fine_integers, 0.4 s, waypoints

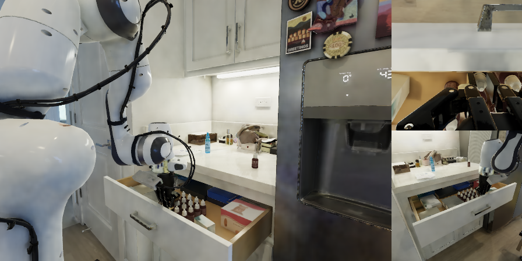R 484 4 -126, 8 -4 -100, 39 92 -1, 19. Camera -183 -369 278, 93 36 -12, 36 -93 0
48363,387,-12551,6017,29916,-417,1871

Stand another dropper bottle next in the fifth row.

49469,477,-13014,5983,29874,-335,36
